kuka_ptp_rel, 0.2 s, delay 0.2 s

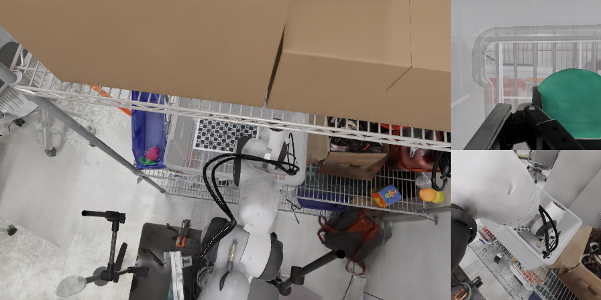R joints -17 59 6 -76 -11 121 -7, 648 -162 32, -24 -3 -97, -3 100 -2, 59. Camera 324 -40 1328, 28 5 -96, 17 -99 0

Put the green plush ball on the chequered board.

PTP_REL {A1 0.59, A2 -1.47, A3 0.50, A4 -0.03, A5 -0.18, A6 -1.20, A7 -0.10}
GRIP(19.4)
